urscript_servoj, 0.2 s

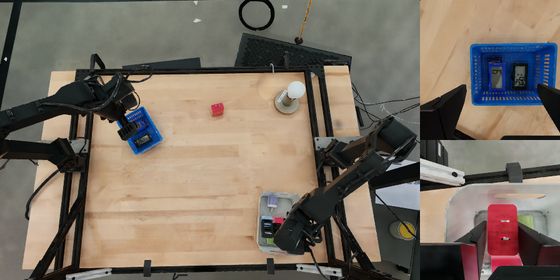R joints 48 92 46 -19 -18 -32, -276 -265 59, -47 5 -88, 11 99 0, 27. L joints 34 73 52 -55 1 2, 129 248 131, 11 -21 -97, -86 -52 1, 79. Camera -185 -17 996, 26 -1 -97, -2 -100 1
servoj([0.8320, 1.6023, 0.8004, -0.3340, -0.3102, -0.5573]) # right
rq_move(169) # right
servoj([0.5914, 1.2787, 0.9080, -0.9599, 0.0096, 0.0317]) # left
rq_move(2) # left

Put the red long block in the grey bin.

servoj([0.8342, 1.6069, 0.7896, -0.3155, -0.3055, -0.5467]) # right
rq_move(120) # right
rq_move(1) # left
